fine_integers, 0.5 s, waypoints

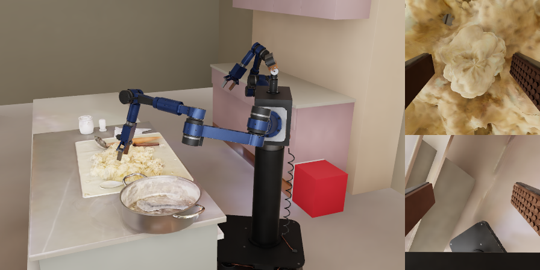R 251 -504 219, 56 2 -83, -53 -76 -37, 75. L 683 342 63, 29 2 -96, -6 -100 -4, 74. Base. Camera 24 2143 863, 13 -93 -34, -99 -14 0
25072,-50375,21933,-26415,9624,-8055,7540,68267,34157,6280,-30803,963,-4531,7409,0,0,0

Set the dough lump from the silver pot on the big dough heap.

25069,-50383,21925,-26420,9599,-8060,7540,67481,34194,8870,-30771,1027,-4515,7540,0,0,3
